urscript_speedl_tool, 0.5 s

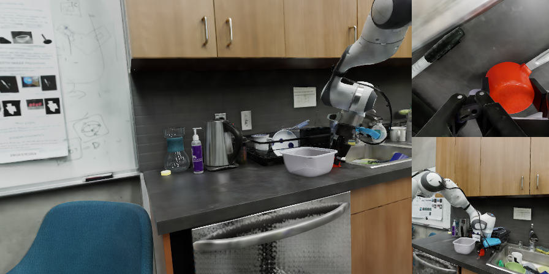R 547 259 984, -33 94 7, -22 0 -97, 51. Camera 282, -1 11 99, 100 8 0

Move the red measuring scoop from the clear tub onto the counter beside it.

speedl(in_tool([0.001, -0.001, -0.001, 0.00, 0.00, 0.00]), a=5)
rq_move(204)
